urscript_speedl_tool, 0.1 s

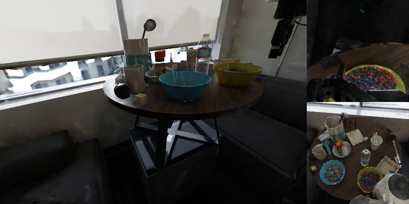R 415 89 450, -2 100 -5, -75 -5 -66, 83. Camera 202, -3 47 88, 100 6 0

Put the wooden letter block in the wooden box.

speedl(in_tool([-0.065, 0.125, -0.015, 0.04, -0.01, 0.33]), a=5)
rq_move(15)
